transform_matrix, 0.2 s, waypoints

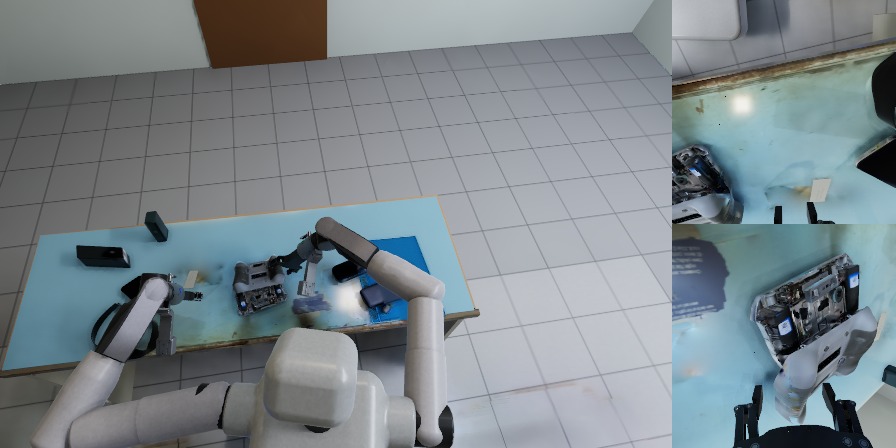R 454 178 50, -6 59 -80, -12 79 60, 62. L 317 418 105, 34 2 -94, -5 100 0, 26. Camera -99 -23 1244, 53 2 -85, 8 -100 2
right matrix: -0.991 -0.117 -0.065 0.454 -0.132 0.794 0.593 0.178 -0.018 0.596 -0.803 0.050; gripper: 0.062
left matrix: -0.938 -0.047 0.344 0.317 -0.042 0.999 0.020 0.418 -0.345 0.004 -0.939 0.105; gripper: 0.026

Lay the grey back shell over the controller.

right matrix: -0.991 -0.116 -0.065 0.455 -0.132 0.799 0.587 0.179 -0.016 0.590 -0.807 0.048; gripper: 0.000
left matrix: -0.940 -0.054 0.338 0.317 -0.049 0.999 0.025 0.418 -0.339 0.007 -0.941 0.106; gripper: 0.025
